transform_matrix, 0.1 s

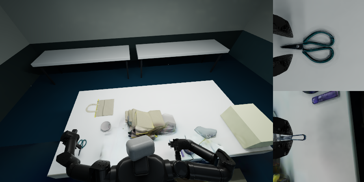R 258 -360 86, 28 -3 -96, 10 100 0, 11. L 319 675 62, -5 1 -100, -7 -100 -1, 42. Camera -70 12 1349, 68 -4 -73, -9 -100 -3
right matrix: -0.955 0.095 0.281 0.258 0.091 0.995 -0.028 -0.360 -0.282 -0.001 -0.959 0.086; gripper: 0.011
left matrix: 0.997 -0.067 -0.045 0.319 -0.067 -0.998 0.008 0.675 -0.046 -0.005 -0.999 0.062; gripper: 0.042

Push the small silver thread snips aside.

right matrix: -0.953 0.095 0.286 0.260 0.091 0.996 -0.027 -0.359 -0.288 0.000 -0.958 0.087; gripper: 0.000
left matrix: 0.997 -0.068 -0.046 0.319 -0.067 -0.998 0.009 0.675 -0.046 -0.006 -0.999 0.062
